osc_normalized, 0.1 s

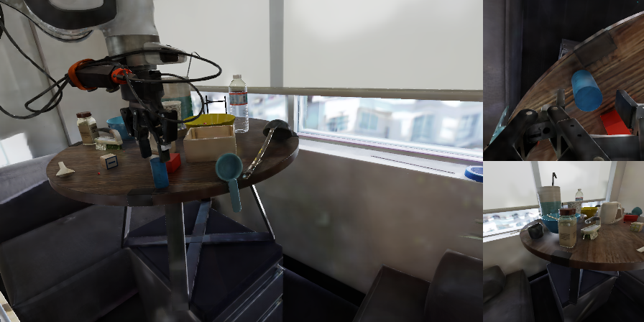R 361 -177 70, 1 0 -100, -3 100 0, 55. Camera 70 -610 241, 75 55 -37, 58 -81 -5

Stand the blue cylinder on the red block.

[-0.001, 0.000, -0.018, 0.000, 0.000, 0.000, -0.26]
